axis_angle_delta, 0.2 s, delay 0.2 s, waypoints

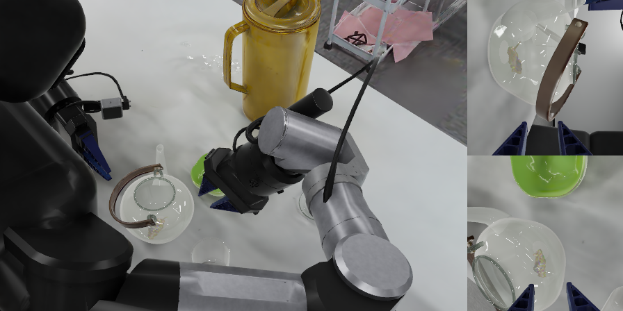R 316 -32 111, -14 56 -82, 20 -79 -58, 28. L 230 159 80, -1 -98 -21, 0 -21 98, 28. Camera -49 -486 946, 43 46 -78, 73 -68 0

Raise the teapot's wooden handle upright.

right position: 0.0 0.3 -0.8; rotation: -0.77 0.09 -0.63 0.4; gripper: 2.8
left position: -0.3 -1.8 -0.5; rotation: -0.59 -0.01 0.81 0.2; gripper: 2.8
